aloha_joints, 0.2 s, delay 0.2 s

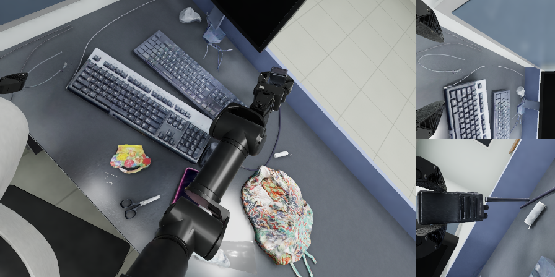R joints -45 -11 -1 -55 -159 -20 -9, 797 -388 189, 96 -13 -27, 0 89 -45, 51. L joints 23 23 19 -157 62 73 32, 380 229 173, 81 -12 -58, -14 -99 0, 92. Camera 113 -159 848, 46 -15 -88, 39 -85 35
[0.395, 0.403, 0.340, -2.748, 1.087, 1.275, 0.555, 1.00, -0.789, -0.194, -0.014, -0.969, -2.777, -0.342, -0.149, 0.56]

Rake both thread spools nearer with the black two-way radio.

[0.395, 0.403, 0.340, -2.748, 1.087, 1.275, 0.555, 1.00, -0.858, -0.175, 0.006, -0.818, -2.780, -0.257, -0.104, 0.11]
